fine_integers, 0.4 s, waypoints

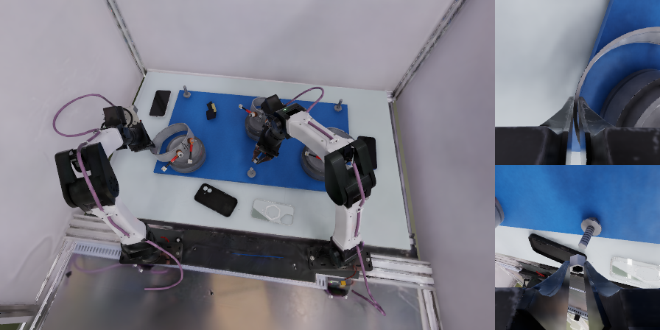R 317 -35 108, 7 37 -93, -30 -88 -37, 16. L 396 374 55, 57 -12 -81, 23 -92 30, 5. Camera -149 -25 937, 47 3 -88, 3 -100 -1
31670,-3516,10829,-27227,4435,-90,1552,39599,37406,5527,27552,4642,8342,490

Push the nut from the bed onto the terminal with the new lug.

33592,1414,14775,-25423,-918,-2252,0,39596,37407,5526,27560,4620,8362,0
